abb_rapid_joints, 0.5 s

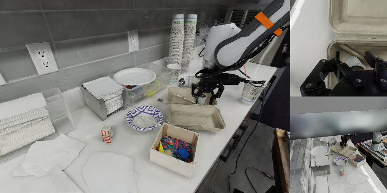R joints 0 6 -17 -142 0 147 48, 450 -134 29, -3 0 -100, 91 41 -3, 64. Camera 388 501 432, 45 -71 -54, -84 -54 0
MoveAbsJ [0.5,5.9,-16.7,-142.2,0.4,146.6,48.5], vmax, fine, tool0;
g_MoveTo 63.7;

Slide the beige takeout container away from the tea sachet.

MoveAbsJ [-1.2,0.3,-18.7,-149.2,-2.6,150.0,46.1], vmax, fine, tool0;
g_MoveTo 63.9;
